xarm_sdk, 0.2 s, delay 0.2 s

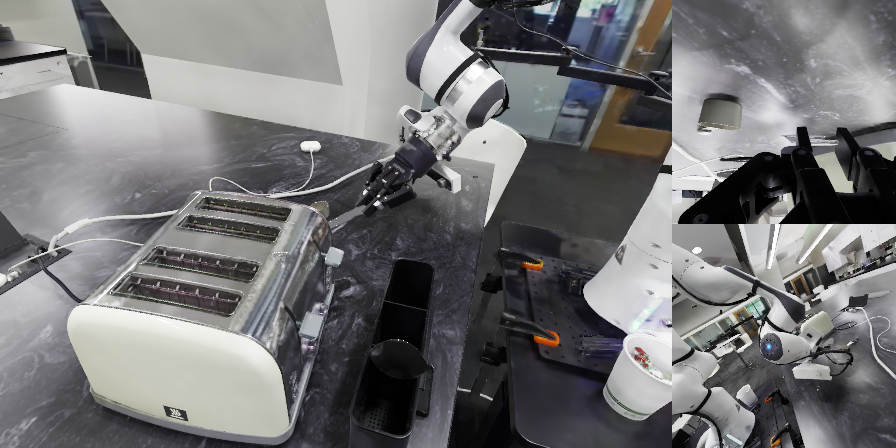R 507 -3 65, 55 51 -66, -67 74 1, 25. Camera 383 631 464, 23 -79 -57, -95 -30 4
arm.set_servo_cartesian([506.7, -3.1, 65.2, 179.0, 48.7, -138.4])
arm.set_gripper_position(244)

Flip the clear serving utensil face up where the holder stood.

arm.set_servo_cartesian([492.0, -11.2, 31.2, 179.7, 41.7, -138.0])
arm.set_gripper_position(3)
